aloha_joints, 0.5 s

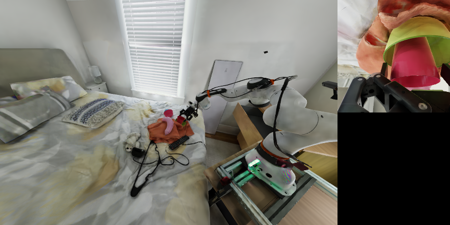R joints -47 82 55 -93 -9 136 -111, 624 180 61, -9 82 -56, -99 -14 -5, 87. Camera -56 649 693, 75 -36 -56, -41 -91 3
[-0.827, 1.437, 0.963, -1.630, -0.157, 2.371, -1.936, 0.98]

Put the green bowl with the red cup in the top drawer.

[-0.835, 1.440, 0.972, -1.640, -0.153, 2.369, -1.946, 1.00]
